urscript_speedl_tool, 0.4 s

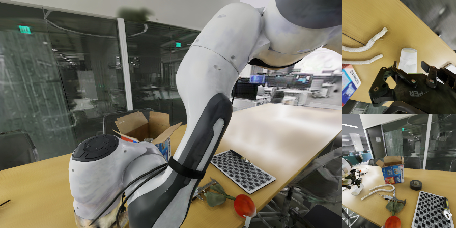R -194 451 241, -18 98 10, -45 0 -89, 83. Camera 531, -1 29 96, 100 3 0

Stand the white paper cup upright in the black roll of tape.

speedl(in_tool([-0.009, 0.006, 0.108, 0.00, 0.00, 0.00]), a=5)
rq_move(14)
